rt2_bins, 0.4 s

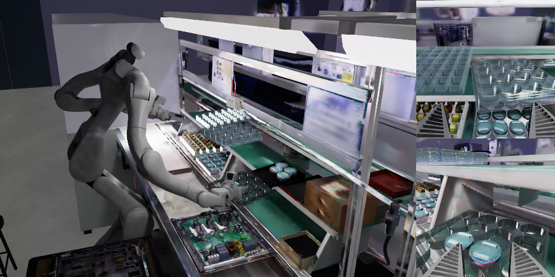R 468 -231 73, 66 69 -29, 72 -69 -1, 67. L 345 262 304, 94 1 -34, 1 -100 0, 119. Camera -308 -1707 937, 36 87 -34, 93 -38 0

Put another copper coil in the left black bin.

0 138 140 111 128 128 128 110 128 128 128 128 128 128 2
